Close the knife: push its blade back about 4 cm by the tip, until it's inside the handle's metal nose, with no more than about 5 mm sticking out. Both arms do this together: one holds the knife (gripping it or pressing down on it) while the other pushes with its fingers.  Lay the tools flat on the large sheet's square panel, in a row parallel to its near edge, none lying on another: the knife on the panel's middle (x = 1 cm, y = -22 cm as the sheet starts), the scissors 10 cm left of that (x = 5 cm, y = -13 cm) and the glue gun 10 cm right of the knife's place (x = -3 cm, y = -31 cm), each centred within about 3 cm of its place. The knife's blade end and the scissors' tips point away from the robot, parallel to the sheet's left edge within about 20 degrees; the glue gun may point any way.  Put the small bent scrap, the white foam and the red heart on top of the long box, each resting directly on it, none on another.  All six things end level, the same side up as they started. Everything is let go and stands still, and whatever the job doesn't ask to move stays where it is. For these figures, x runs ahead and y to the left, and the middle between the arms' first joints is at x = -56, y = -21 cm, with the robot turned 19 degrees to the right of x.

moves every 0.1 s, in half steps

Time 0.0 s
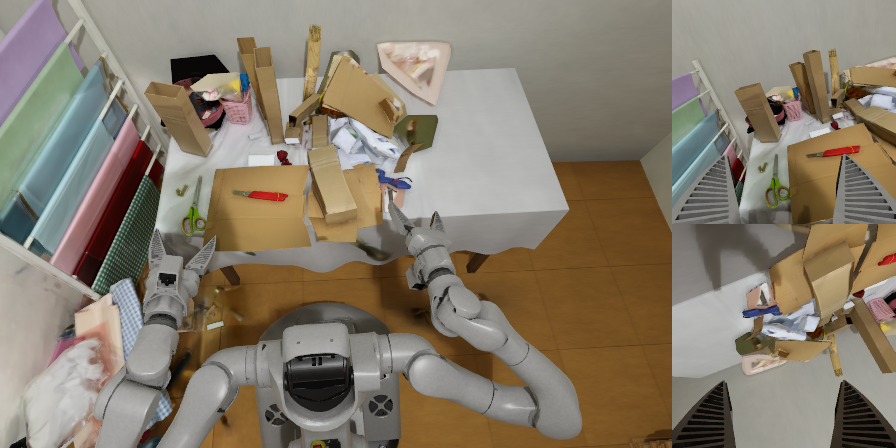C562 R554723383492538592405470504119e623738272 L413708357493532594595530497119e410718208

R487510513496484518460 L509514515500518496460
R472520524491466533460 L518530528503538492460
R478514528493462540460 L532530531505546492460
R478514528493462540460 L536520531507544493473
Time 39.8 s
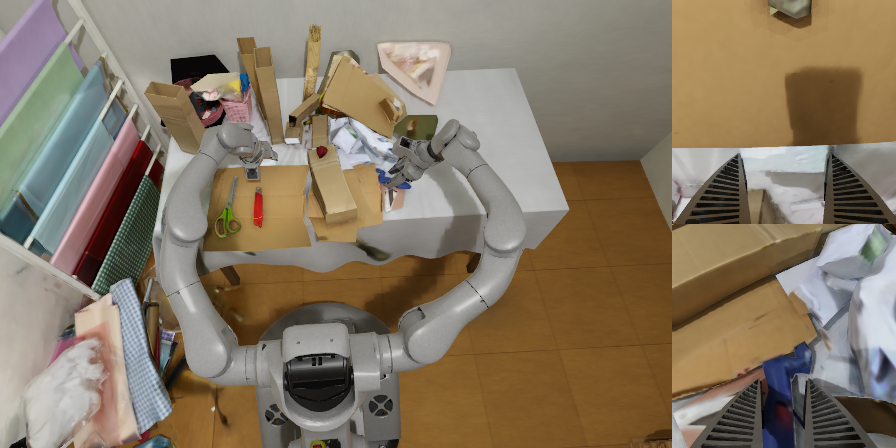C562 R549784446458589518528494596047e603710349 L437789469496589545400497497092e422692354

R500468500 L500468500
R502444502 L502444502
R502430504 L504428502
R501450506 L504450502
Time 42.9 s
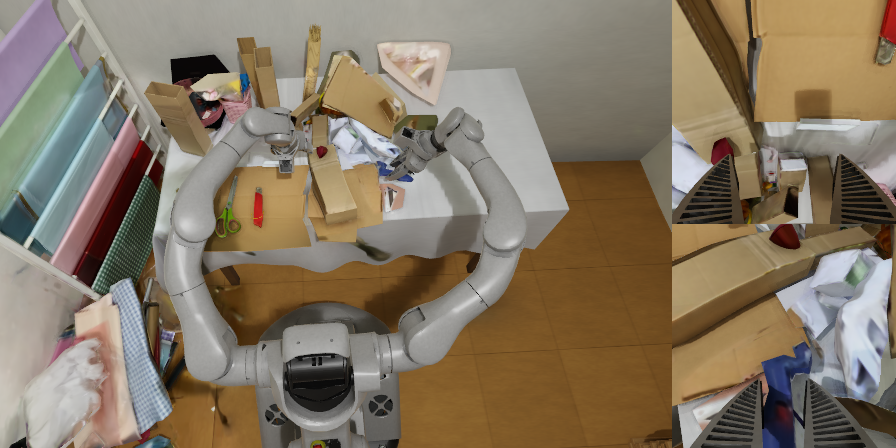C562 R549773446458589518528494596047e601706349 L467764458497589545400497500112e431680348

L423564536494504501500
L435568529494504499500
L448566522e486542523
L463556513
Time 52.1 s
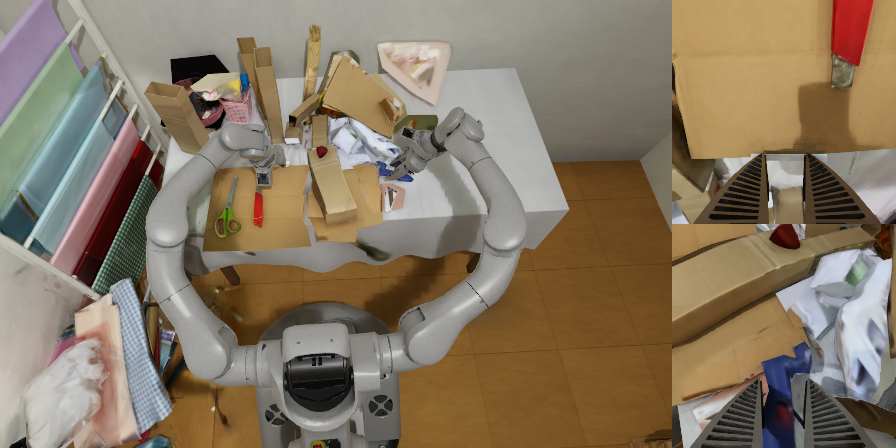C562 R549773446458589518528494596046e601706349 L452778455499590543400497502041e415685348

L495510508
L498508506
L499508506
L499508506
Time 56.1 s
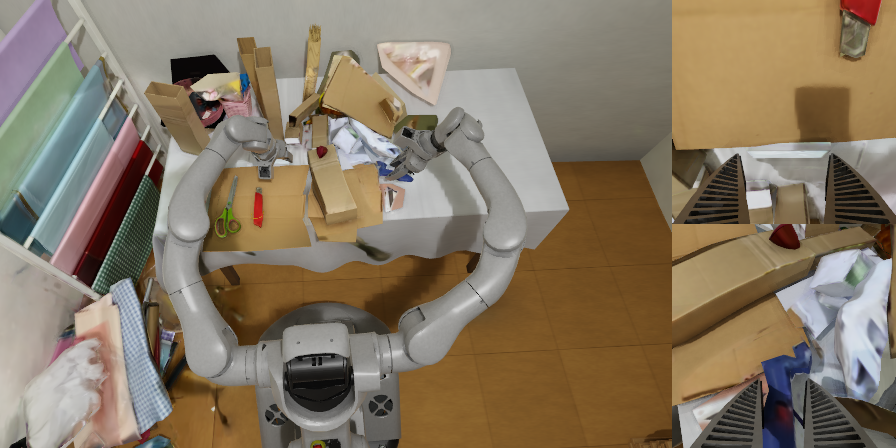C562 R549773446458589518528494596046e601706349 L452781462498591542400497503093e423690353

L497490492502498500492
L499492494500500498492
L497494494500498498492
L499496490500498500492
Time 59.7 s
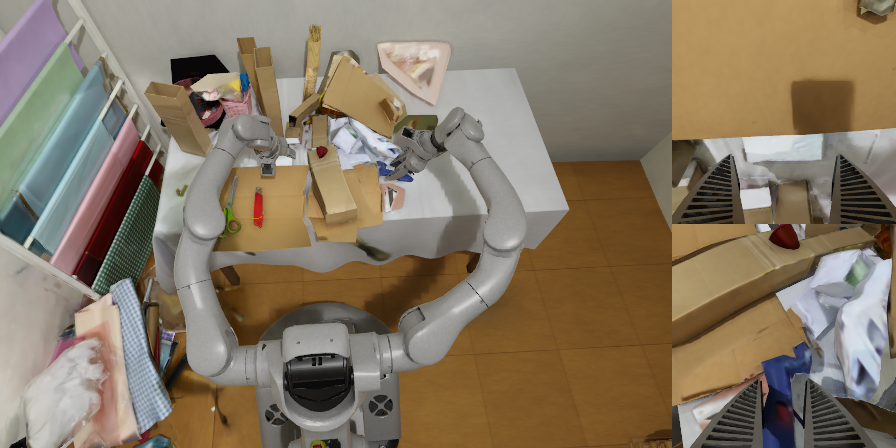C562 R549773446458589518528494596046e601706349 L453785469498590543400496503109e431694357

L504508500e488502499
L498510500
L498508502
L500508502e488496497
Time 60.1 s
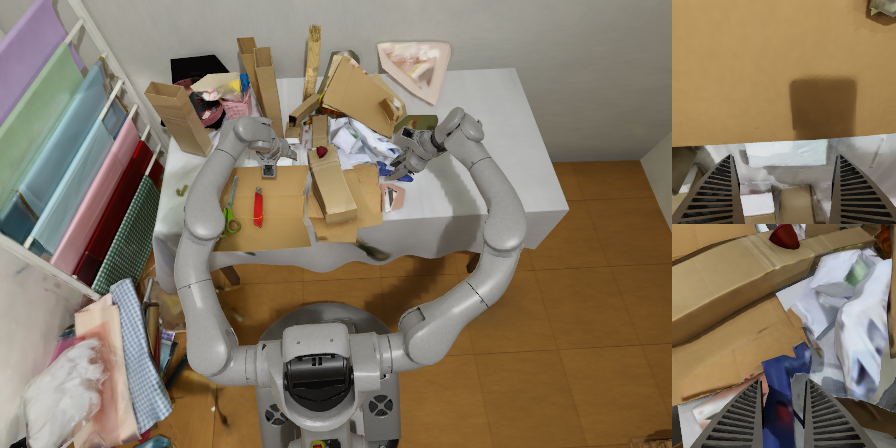C562 R549773446458589518528494596046e601706349 L453787468498590543400496504109e430695357

L498506502
L496506504
L496506504
L498506504
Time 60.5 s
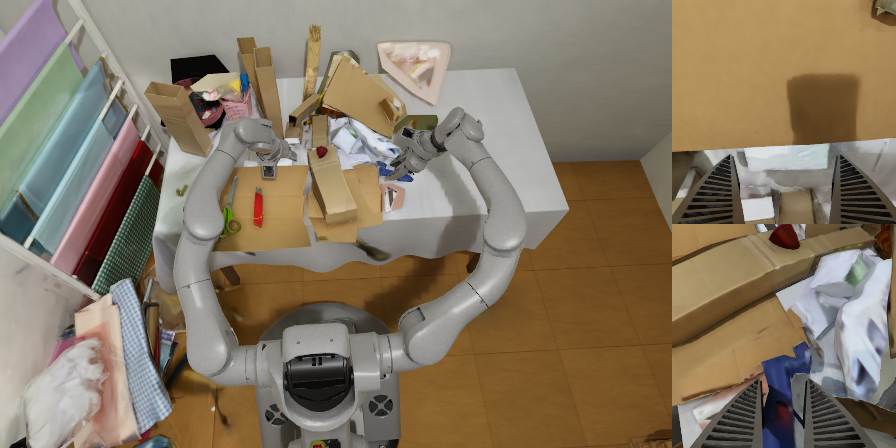C562 R549773446458589518528494596046e601706349 L453788468498590543400496503109e430696357

L498506502
L498506502e490496497
L496504504
L498504504
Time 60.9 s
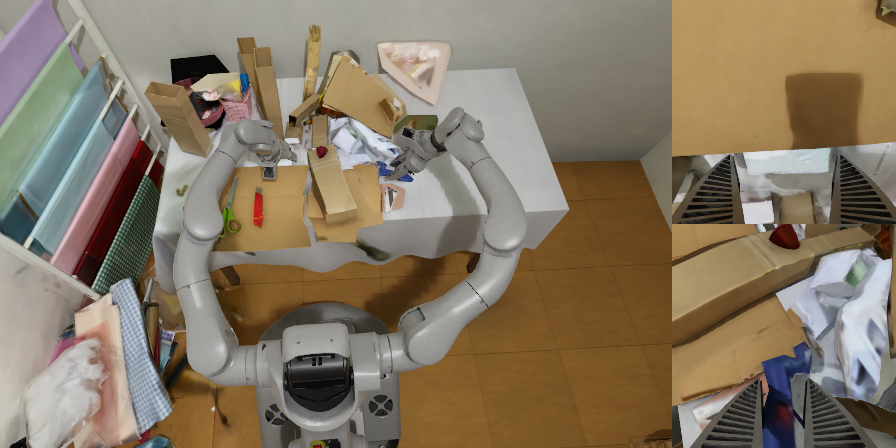C562 R549773446458589518528494596046e601706349 L453789468498590543400496503109e429696357

L498504504e490496497
L498504502e490496497
L500500500
hold
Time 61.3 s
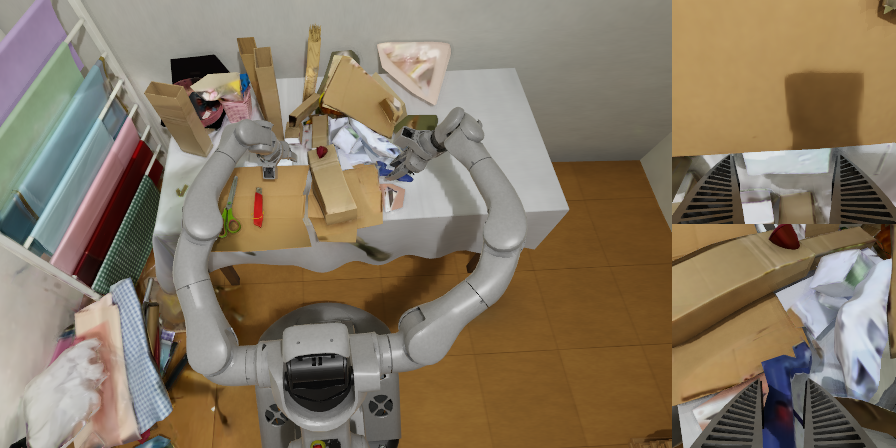C562 R549773446458589518528494596046e601706349 L453789469498590543400496503109e429696357

L500498500
hold
L498500500500500500473
L498500500500500500473
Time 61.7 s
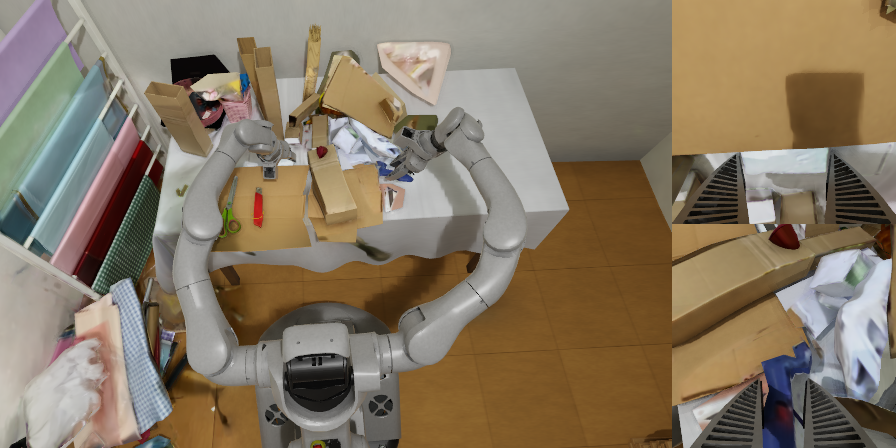C562 R549773446458589518528494596046e601706349 L454789469499590543400497503094e429696357

L496500500500500500487
L496502500500500500491
L496502500500500502491
L496502500500500502491
L496486500
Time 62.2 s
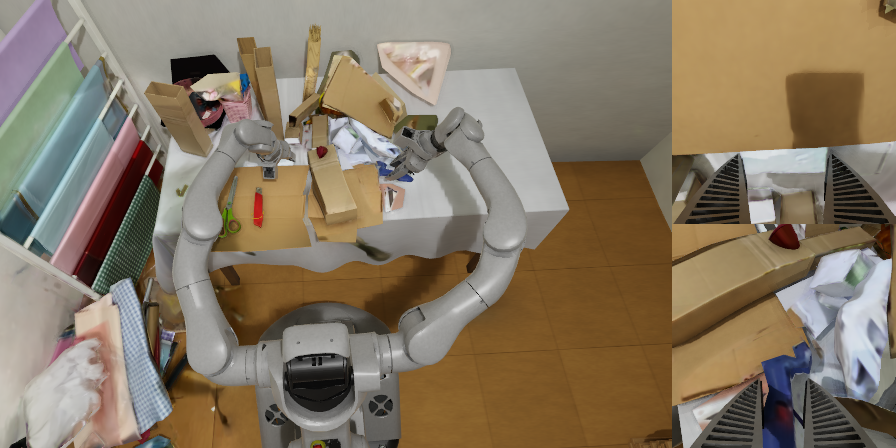C562 R549773446458589518528494596046e601706349 L453789469498590543400496504092e429695357

L496470500
L498444502
L502428500
L508450501
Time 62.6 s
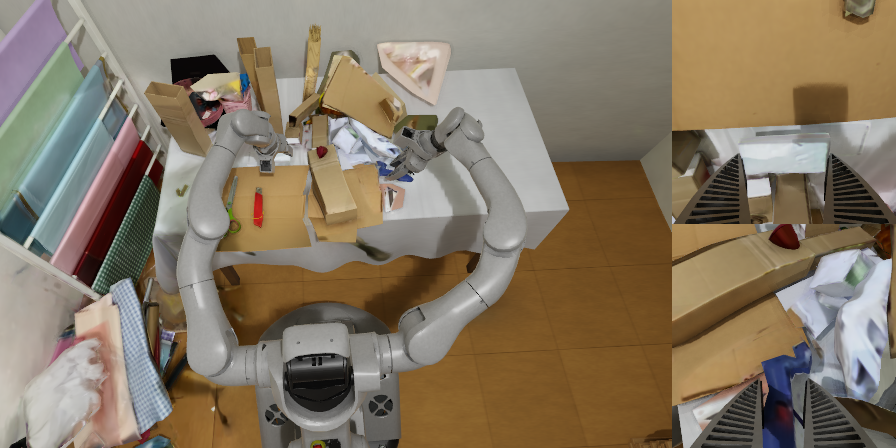C562 R549773446458589518528494596046e601706349 L452780468497590543400495503092e434693356

L508480501
L506496501
L506496501
L506496501
L504496500
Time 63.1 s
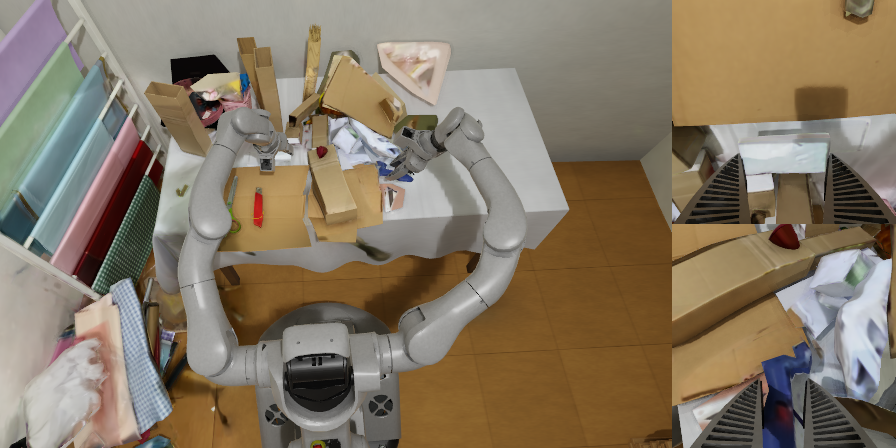C562 R549773446458589518528494596046e601706349 L453779468498590543400496504092e435693356

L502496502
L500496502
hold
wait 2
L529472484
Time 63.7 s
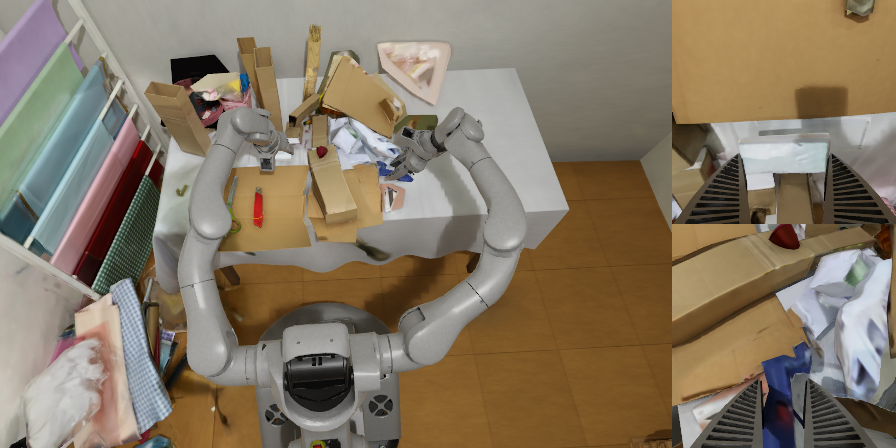C562 R549773446458589518528494596046e601706349 L454778468498590543400496504092e435692356

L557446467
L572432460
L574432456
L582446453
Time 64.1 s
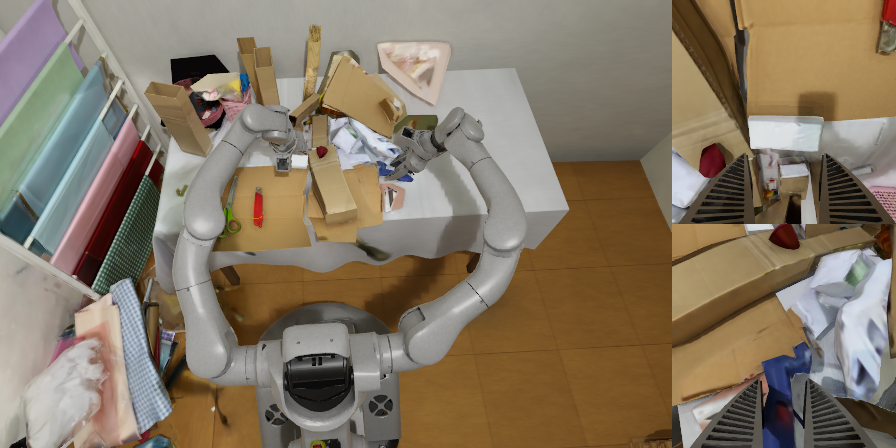C562 R549773446458589518528494596046e601706349 L470766458498591542400496504080e434685352

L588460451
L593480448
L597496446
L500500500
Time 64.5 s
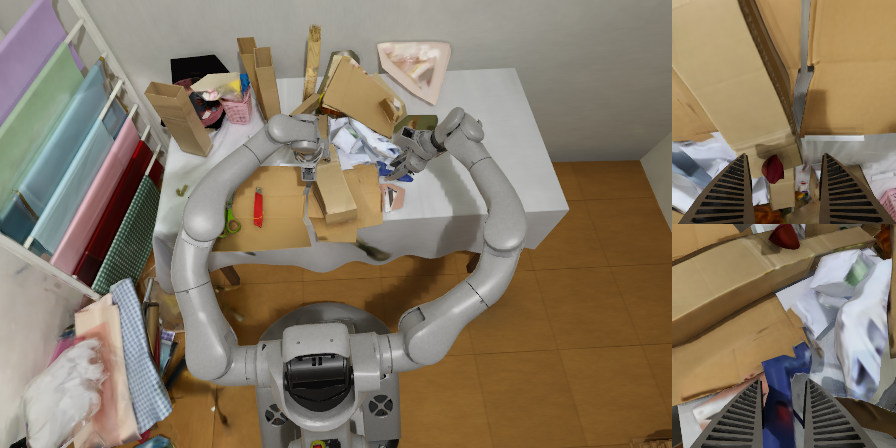C562 R549773446458589518528494596046e601706349 L486763449498590543400496504080e435680348

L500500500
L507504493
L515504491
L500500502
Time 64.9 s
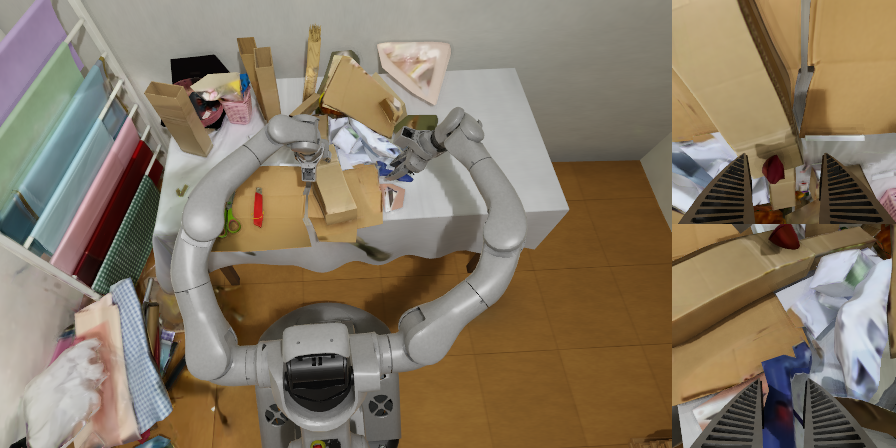C562 R549773446458589518528494596046e601706349 L487763448498590543400496504081e435679348

hold
L476502504505516508460
L451506506511534517460
L443514505512540519460
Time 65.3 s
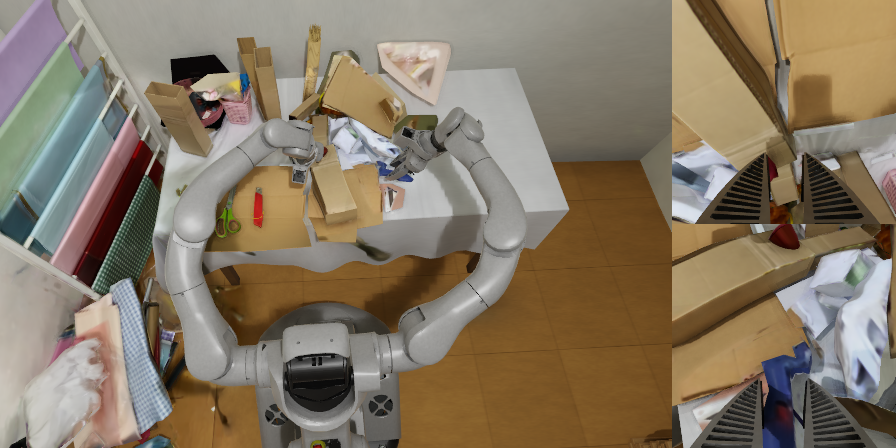C562 R549773446458589518528494596046e601706349 L481764450498587549403487519032e429679347

L449518508515540517484
L459518507514538519493
L465522505512538521500
L476520504508538527500
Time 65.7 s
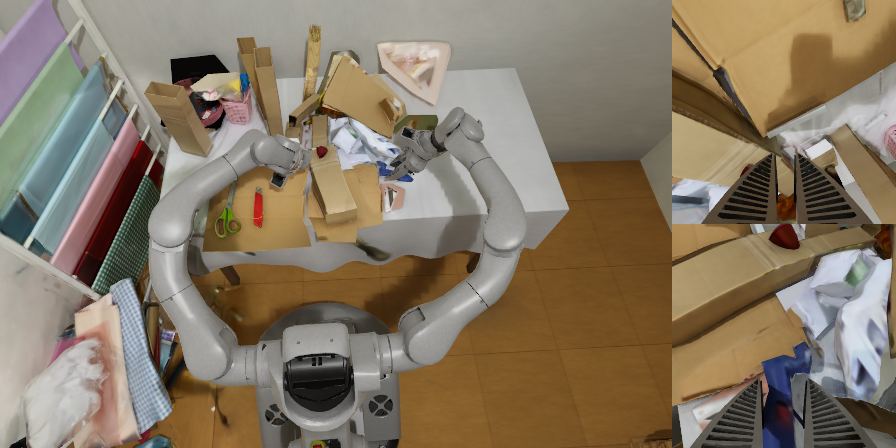C562 R549773446458589518528494596046e601706349 L472766453500581559415469543020e418680345

L480520500504538528500
L490514499501538530500
L492514495497536532500
L499512494495534530500
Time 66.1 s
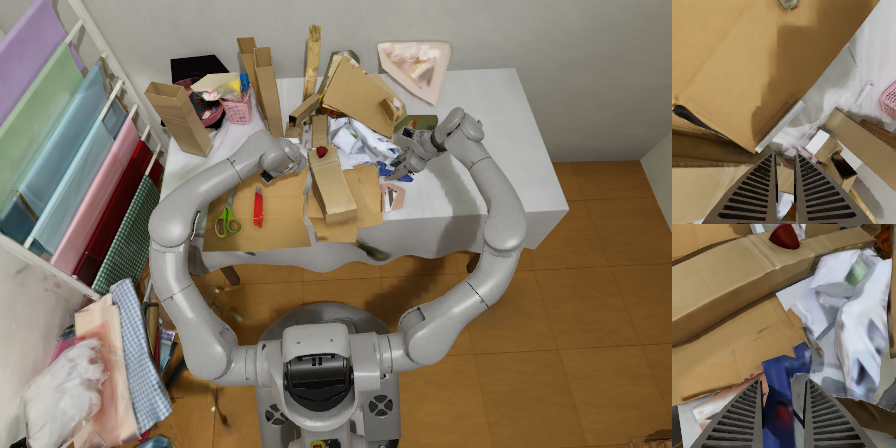C562 R549773446458589518528494596046e601706349 L469768454499580560438452562020e419679345

L501508492493532530500
L499504490494532528500e540466483
L499504490494532528500e542460477
L502488496496536526500
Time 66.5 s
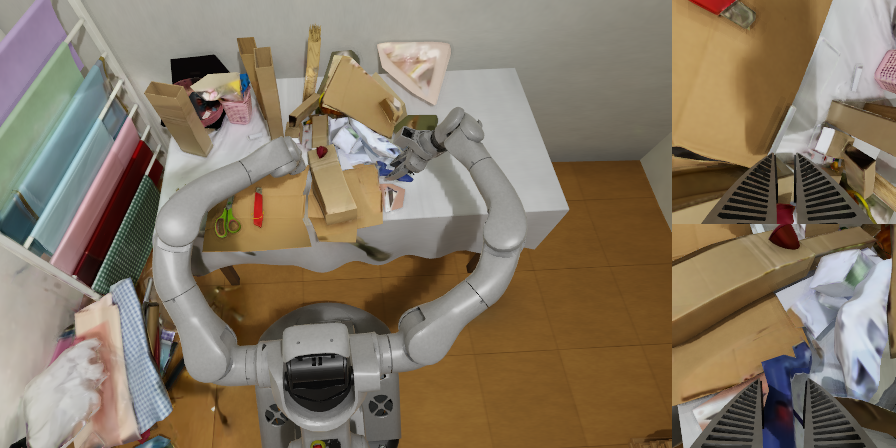C562 R549773446458589518528494596046e601706349 L467770453496582557465445576020e425674343

L497492494494538528500
L491500493494538524500
L491506493494536522500
L490514499495526516500
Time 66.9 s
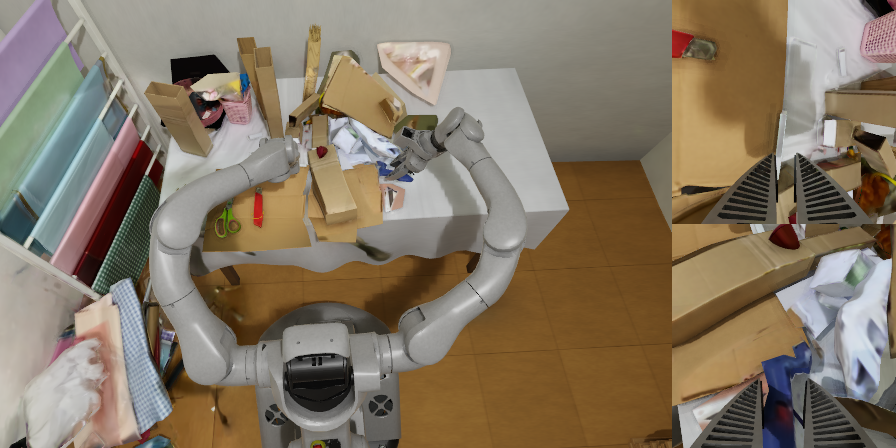C562 R549773446458589518528494596046e601706349 L464770452496584554495445584020e427671340

L492520505495518510500
L495524510498510504500
L497526510
L495522510
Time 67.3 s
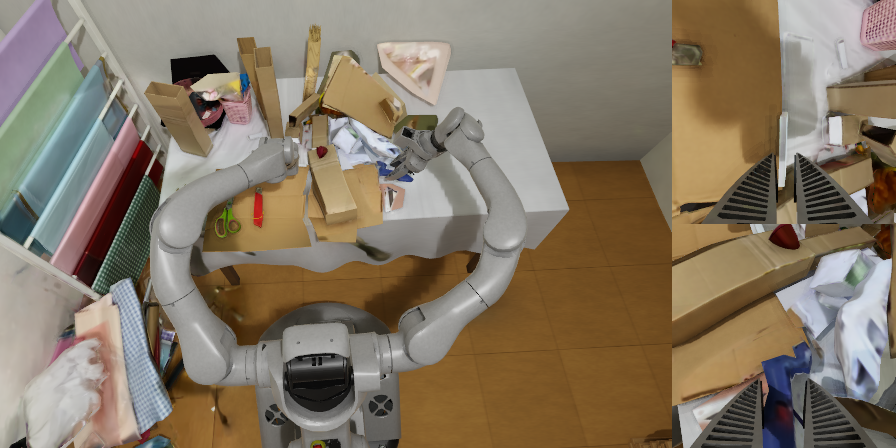C562 R549773446458589518528494596046e601706349 L463774454497584554502447584020e427672341

L495516508
L496510506
L496506504
L496502504
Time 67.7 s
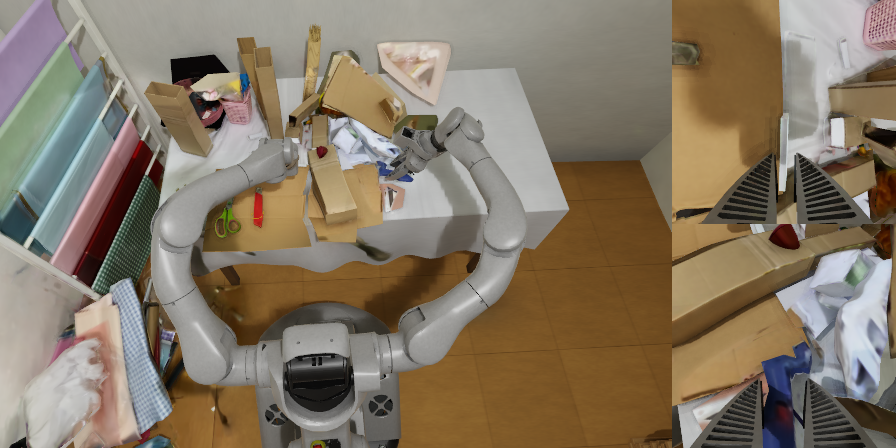C562 R549773446458589518528494596046e601706349 L463775454497584553502447585020e427673342

L496502502
L496504502
L498504502
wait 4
L500504502
L502508504
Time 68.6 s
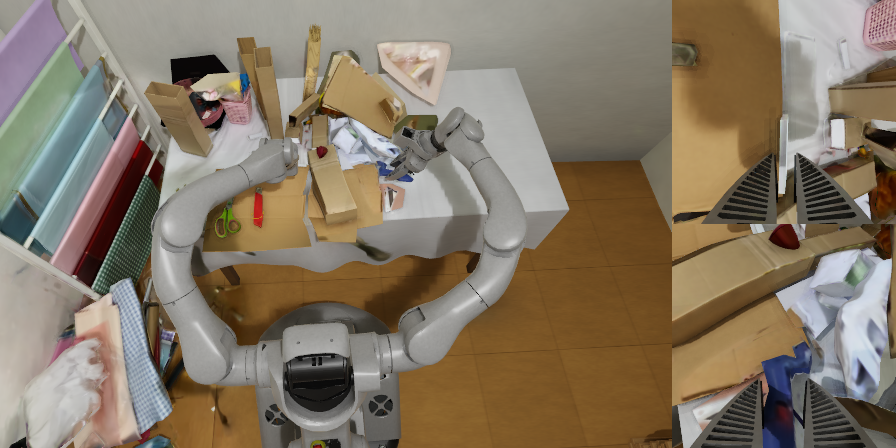C562 R549773446458589518528494596046e601706349 L463776455497584553502447584020e427673342

L501510506
L502506504
L502506504
L502508504
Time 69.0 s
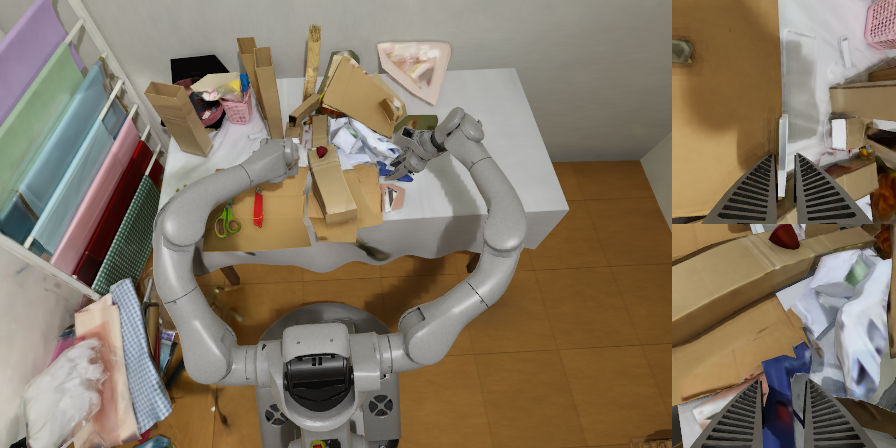C562 R549773446458589518528494596046e601706349 L463778456497584553502447584020e428674343

L502508504
L501508506
L501508508
L502506504
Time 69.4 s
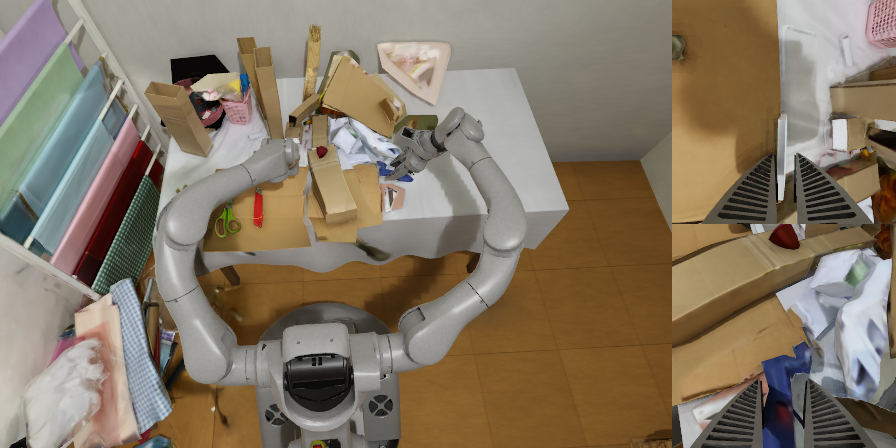C562 R549773446458589518528494596046e601706349 L463779457497584554502447584020e429675344

L501502506
L499500510
L500502504
L502504504
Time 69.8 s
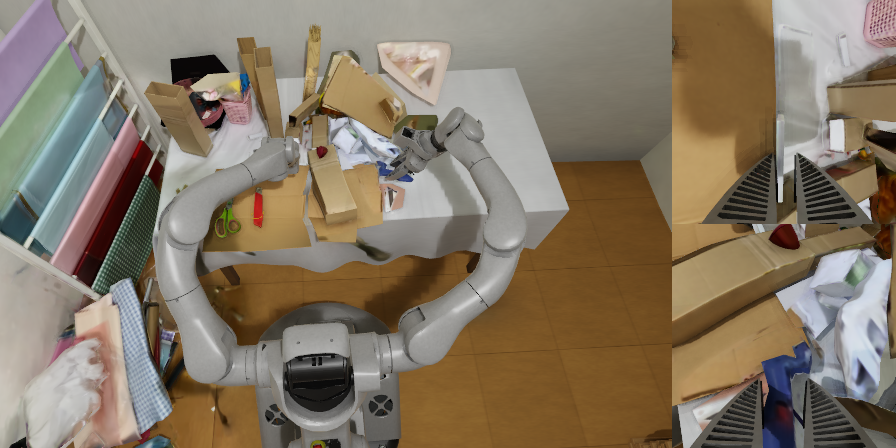C562 R549773446458589518528494596046e601706349 L463779459497584554502446584020e429676345

L501504506
L500504504
L500506502
L500506502
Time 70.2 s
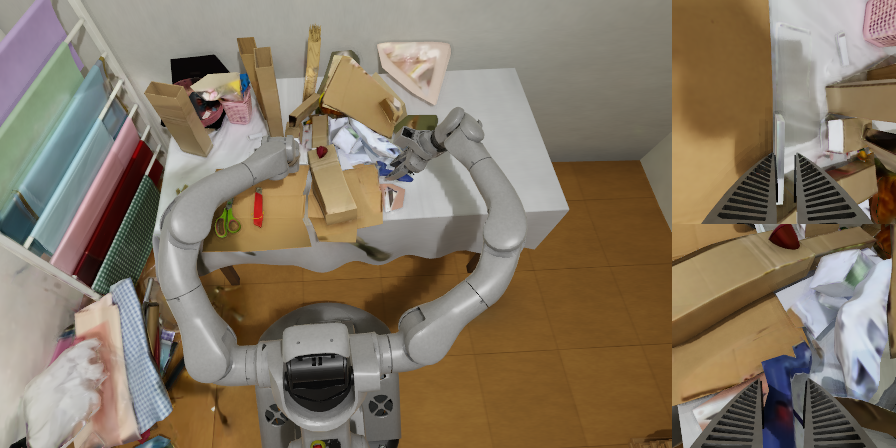C562 R549773446458589518528494596046e601706349 L463779460497584554502446584020e430677346

L500506502
L500506500
L502506500
L502506500
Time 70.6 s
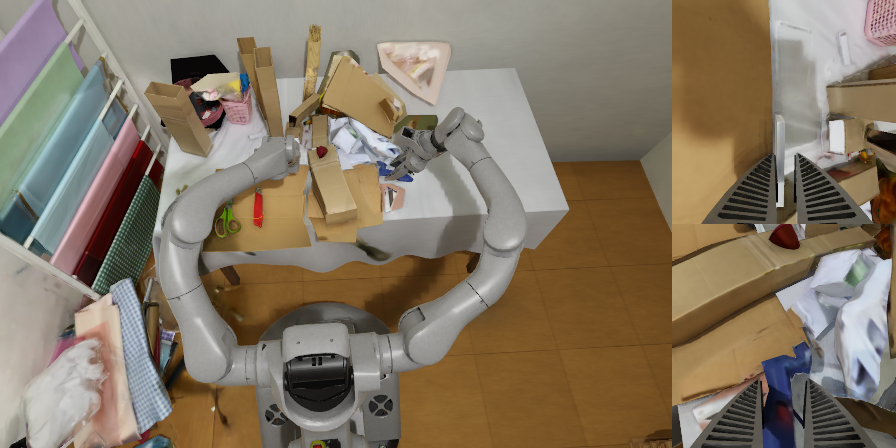C562 R549773446458589518528494596046e601706349 L463780461497584554502446584020e430678346

L500506500
hold
hold
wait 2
L500500500500500500495
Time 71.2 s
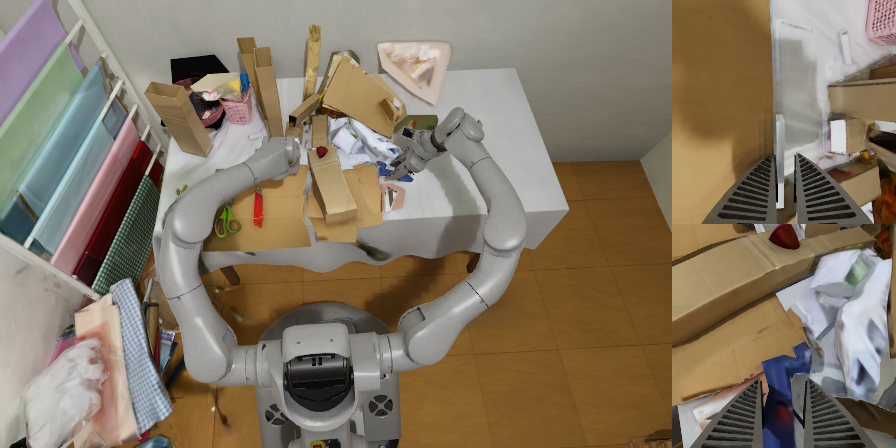C562 R549773446458589518528494596046e601706349 L463781461497584554502447584019e430678347

L500500500500500500495
L500500500500500500494
L500500500500500500495
L500500500500500500495
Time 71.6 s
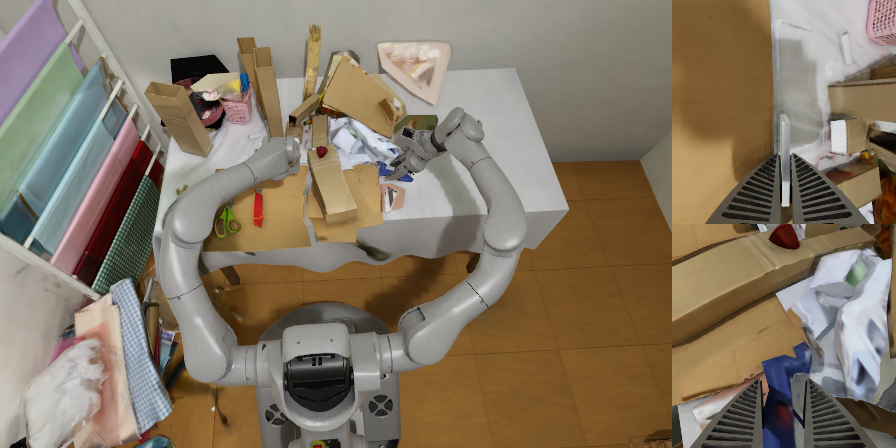C562 R549773446458589518528494596046e601706349 L463781461497584553502447584008e430678347

L500500500500500500495
L500500500500500500495
L500500500500500500495
L500500500500500500495
L500500500500500500495
L498496500500500500507
L496492500
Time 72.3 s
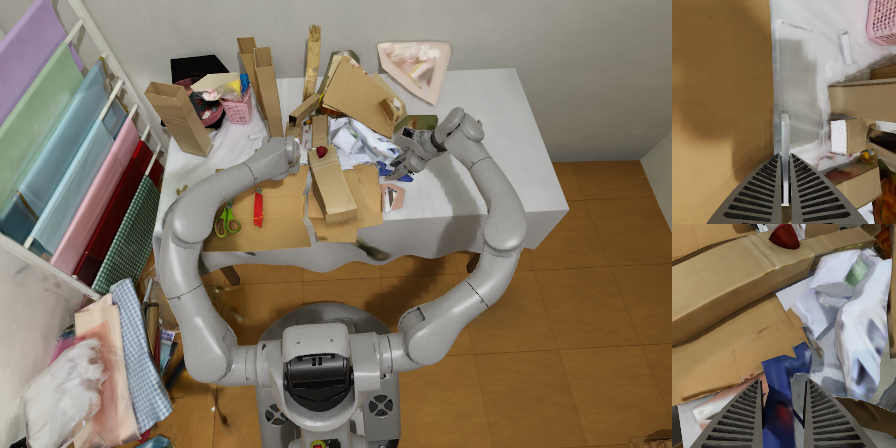C562 R549773446458589518528494596046e601706349 L463781461497584553502447585006e430678347

L494488498
L492484497
L496490498
L498494498
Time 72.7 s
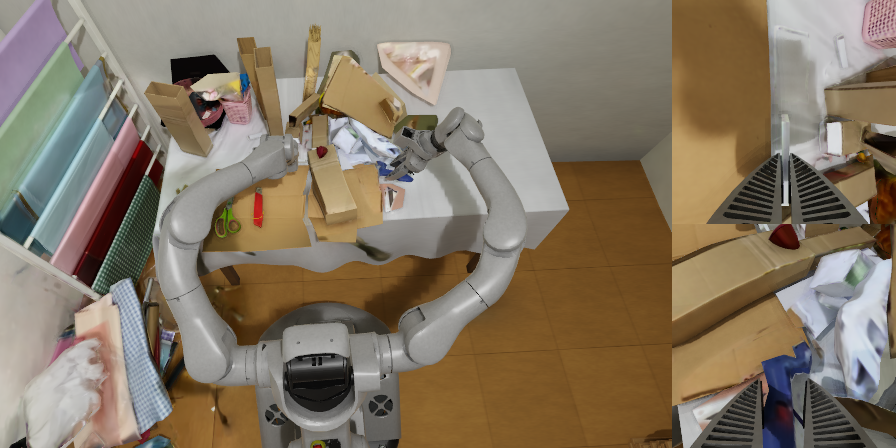C562 R549773446458589518528494596046e601706349 L462779461497584554502446584006e430677346

hold
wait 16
L496492498502500500500
L493482493504500500500
L487470491510500501500
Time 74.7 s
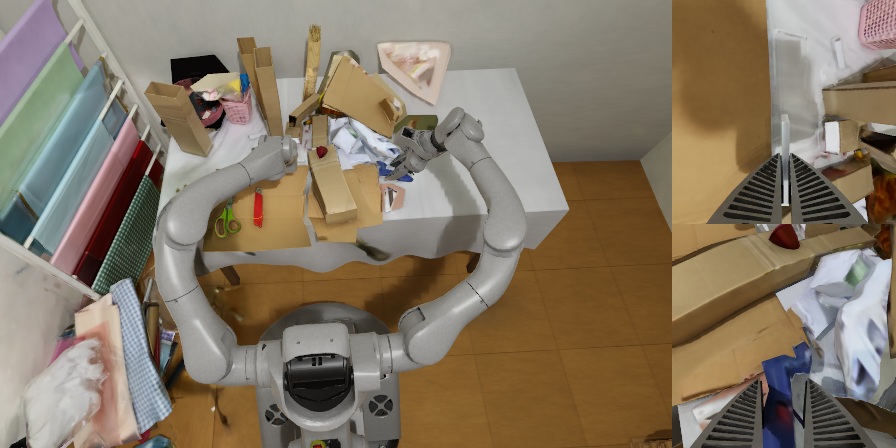C562 R549773446458589518528494596046e601706349 L462777459497583555503445583006e427675344

L483464487514500499500
L490464475518500500500
L499464468524502498500
L510468457528506498500
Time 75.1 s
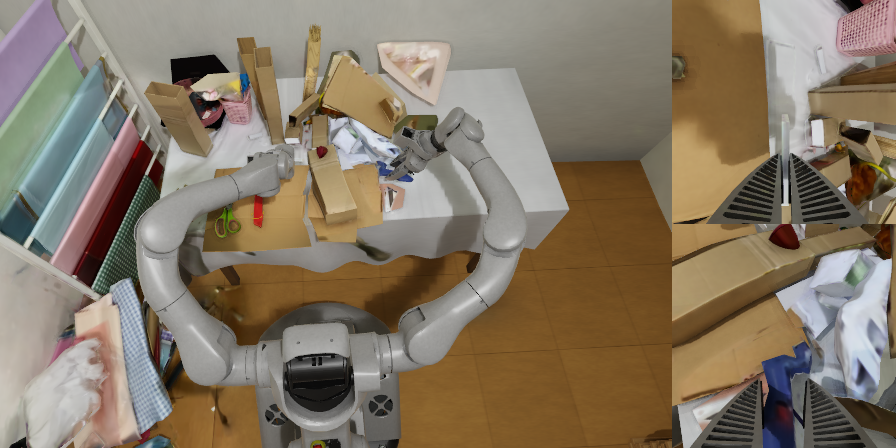C562 R549773446458589518528494596046e601706349 L461770454499574567504433574006e418671337

L514472449530506499500
L522476448528508498500
L526482450528510498500
L540488455526512496500
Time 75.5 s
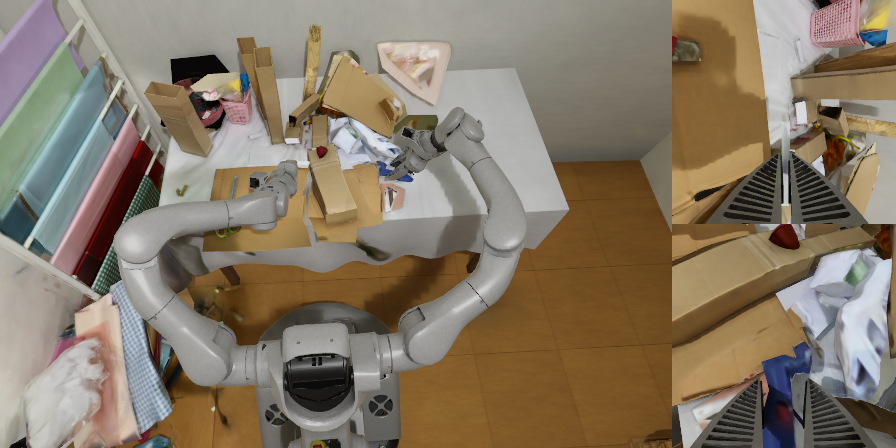C562 R549773446458589518528494596046e601706349 L467765445505557582508418557006e408672333

L552498458522512496500
L559504463520514496500
L563508463520516498500
L563510469518514498500
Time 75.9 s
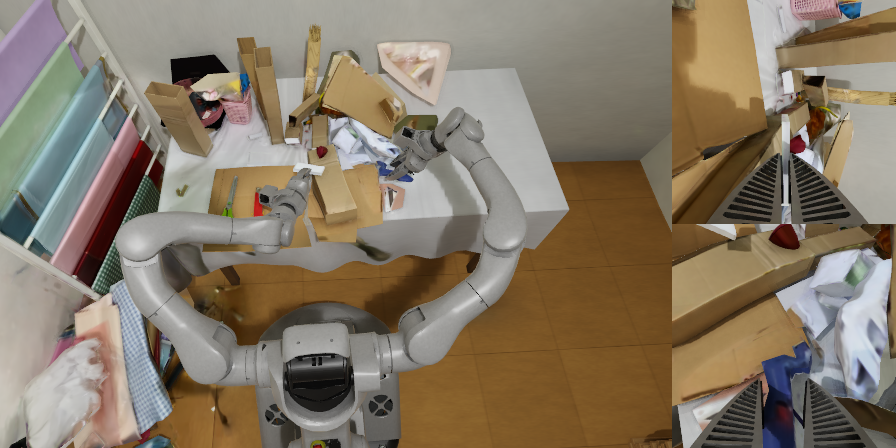C562 R549773446458589518528494596046e601706349 L480764439516542589510409541006e407676336

L562514477514512499500
L557518487508508499500
L555518495506506501500
L544520502504504500500
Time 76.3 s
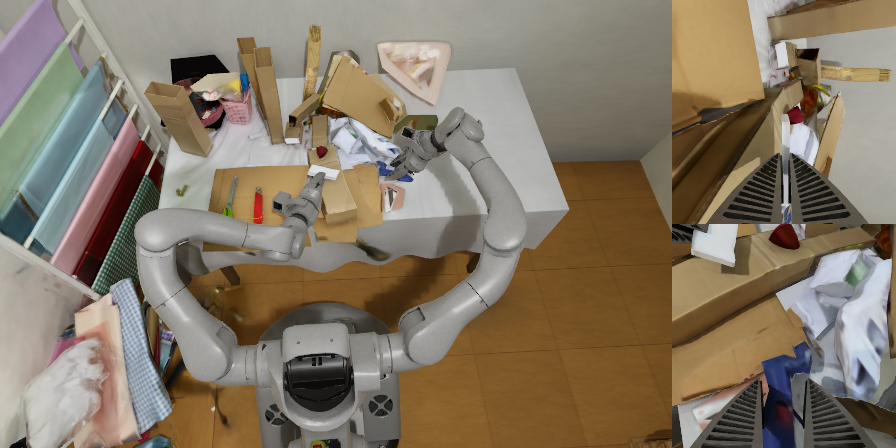C562 R549773446458589518528494596046e601706349 L491766437521536591511407534006e412680343

L534524501502504500500
L518522502e527502512
L510520501e524498506
L508508501
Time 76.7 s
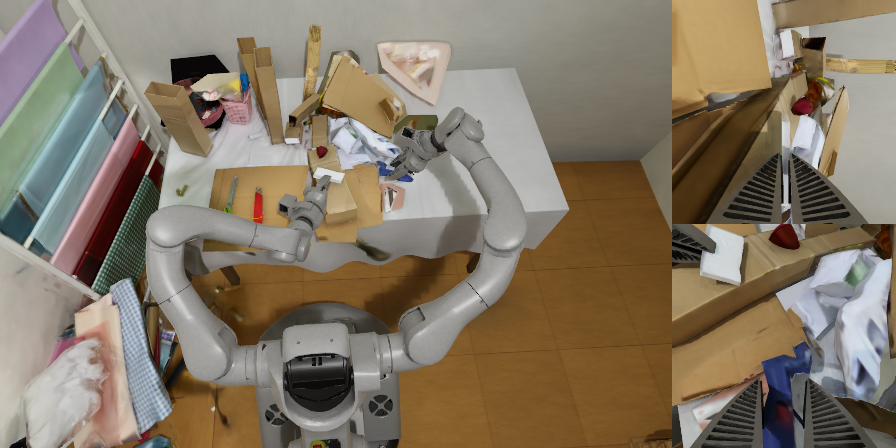C562 R549773446458589518528494596046e601706349 L494770438523535591512406533006e417681346

L504506500
L500506500
L500504500
hold
hold
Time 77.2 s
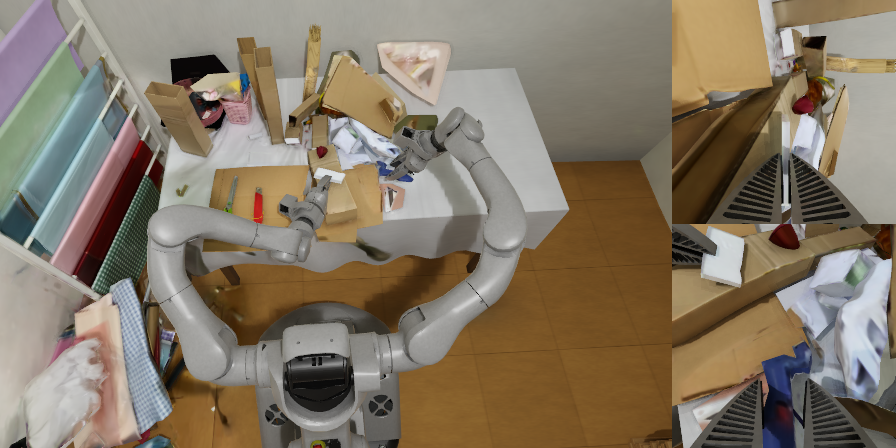C562 R549773446458589518528494596046e601706349 L495770438522535591512406533006e417681346

hold
hold
hold
L500500500500500500514
L500500500500500500513
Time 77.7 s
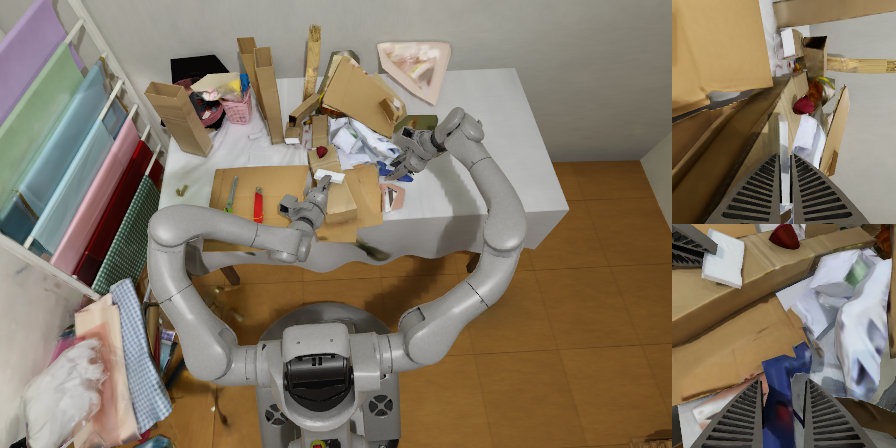C562 R549773446458589518528494596046e601706349 L495771438522535591512407534014e418682346

L500500500500500500508
hold
hold
hold
L495500486
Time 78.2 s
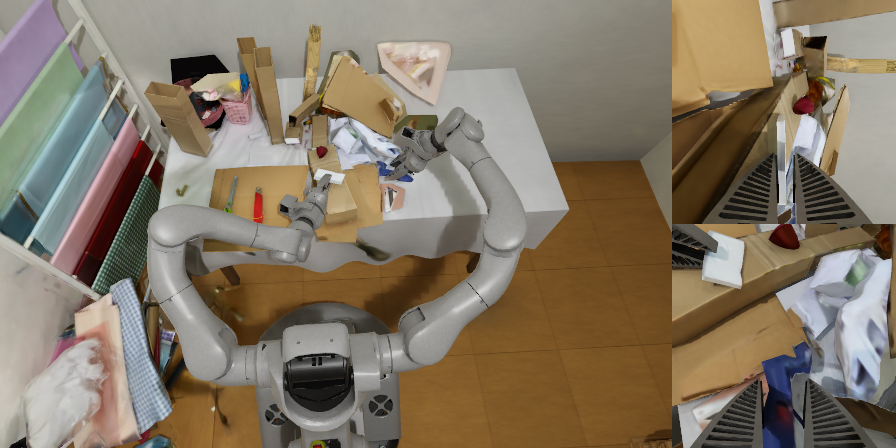C562 R549773446458589518528494596046e601706349 L495771437522535591512407534018e417681346

L492498471
L487492461
L484488456
L487480465
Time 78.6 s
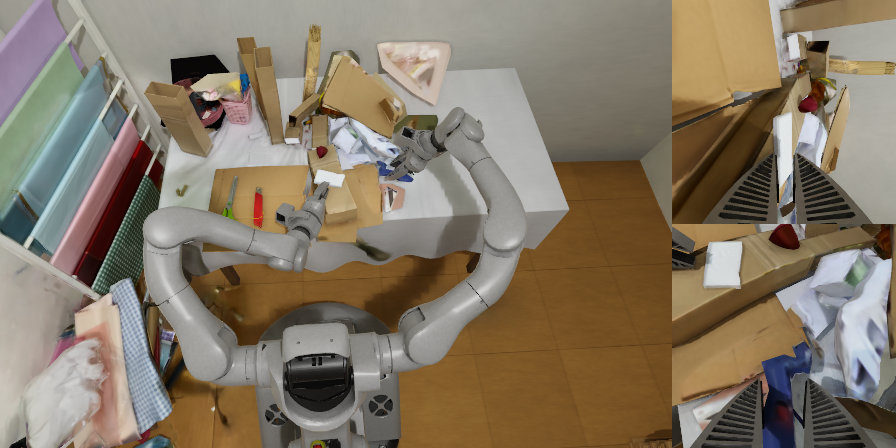C562 R549773446458589518528494596046e601706349 L493770429522536591511407534018e415680345

L490474475e496472476
L493480489e502476482
L498488498
hold
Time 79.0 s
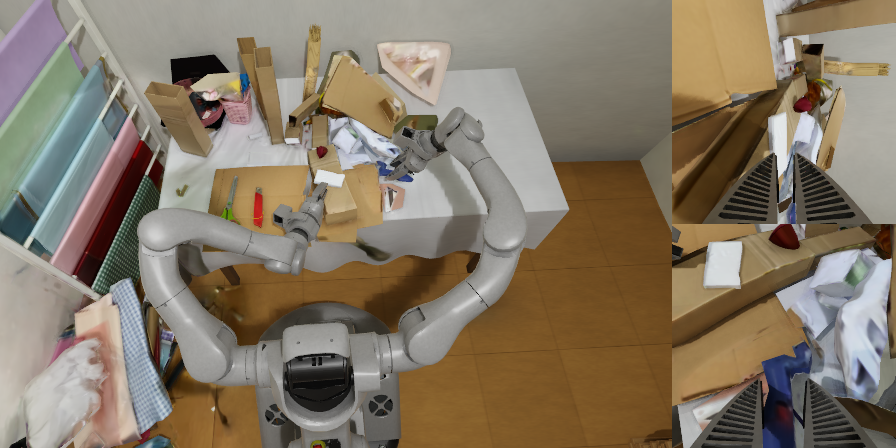C562 R549773446458589518528494596046e601706349 L492767427522535591511407534018e414677342

hold
hold
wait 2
R490494497 L450498504491488489529
R480488494500502500490 L401496508480476476529
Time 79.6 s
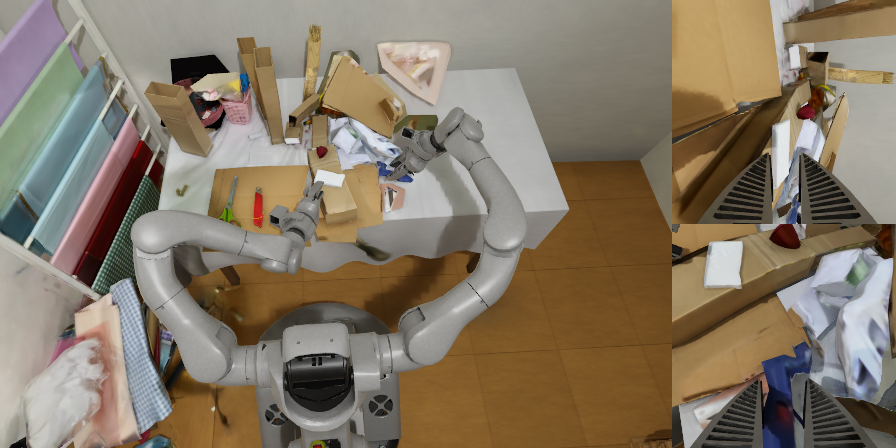C562 R548773446459589518528494596046e601705349 L485768427520539590505408539037e409678339

R463476491500504500490 L375492511474468470515
R449466488500506500490 L370490513476468470500
R429462480502508500490 L370494515476468470500e390546426
R418460475502510500490 L370496515476466470500e402556427
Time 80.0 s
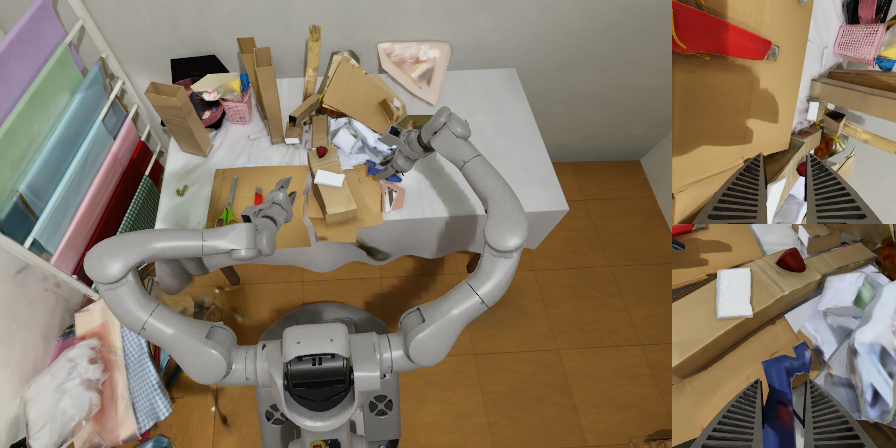C562 R537767443459589520534494594046e599701349 L462768428510552585477418553045e388683324

R408464470500512500490 L362506514474466472500
R404468470500512498490 L362510512474466472500
R402476468500512498490e466490527 L362502514476466470500
R404482468500512498490e459496533 L364502515476466470500
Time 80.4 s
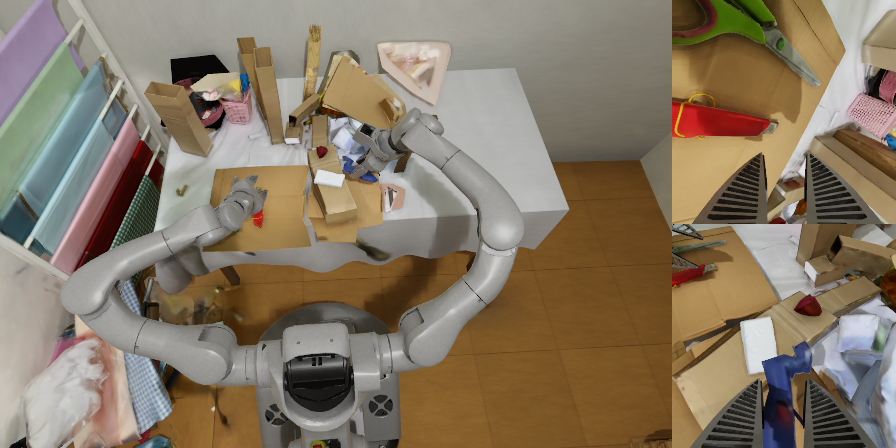C562 R516758437460588526543493590046e593696352 L436770429505566575449437559045e376691312

R413506463494514498490 L364504513476466472500
R413502467496514496490 L364504513476466474500
R414498471498512496490 L365506511474466472500
R418498473500510498490 L365506511474468472500e494514498
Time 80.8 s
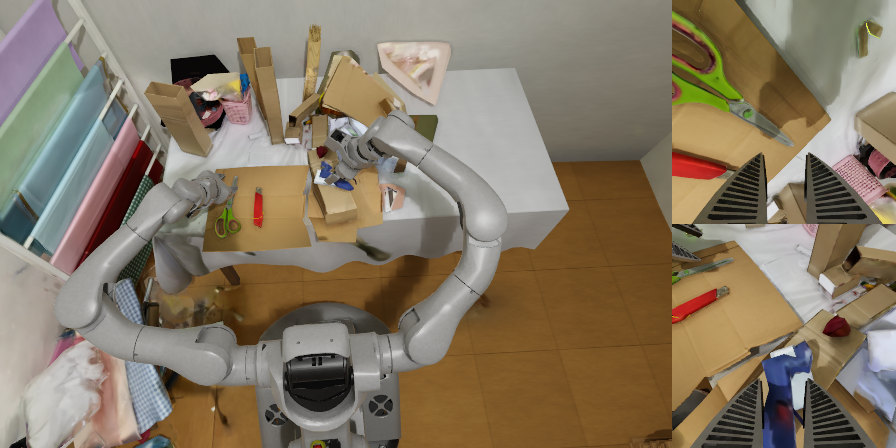C562 R498757430464589528551494586046e583693357 L411770431504578563426460554045e373694307

R418500475500510498490 L367508509476468472500e499508512
R416502477500512498490e444458501 L369524503472466472500
R413512481502512498490e444456497 L375516505474468474500
R409512482506512499490 L383510508476472476500
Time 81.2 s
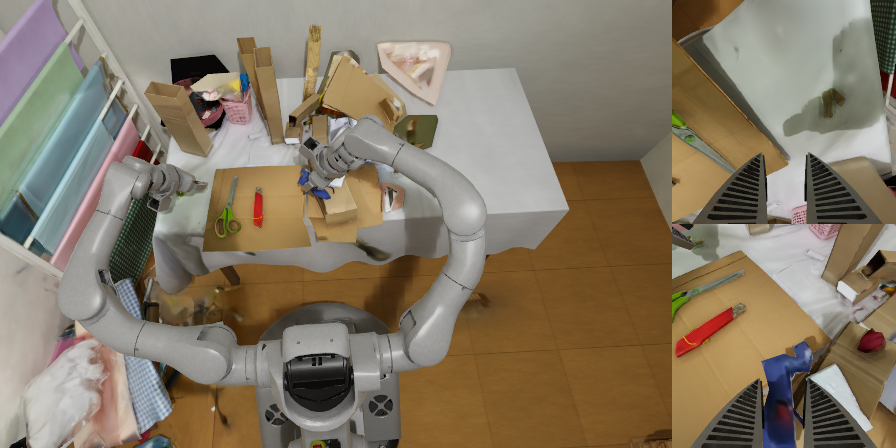C562 R480760425466589530559495581046e573687358 L387773432508587549410485541045e375693312

R417532481504510498490 L401516506480478480500
R425546480502508498490 L421520509487482485500
R439554483500506498490 L443530507493490493500
R449556484500504498490 L457540504496496498500
